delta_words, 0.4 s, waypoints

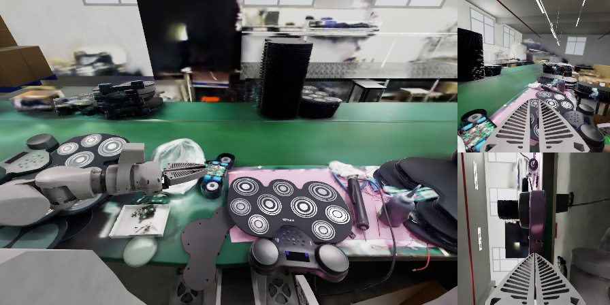R 187 541 188, -4 5 100, 1 100 -5, 0. L -78 364 414, 93 14 34, 35 -10 -93, 13. Base. Camera 558, 0 59 81, 100 -1 0

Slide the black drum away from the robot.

R left 1 down 3 away 1 tipaway 0 L right 0 tipaway 0 open 1 B500500500
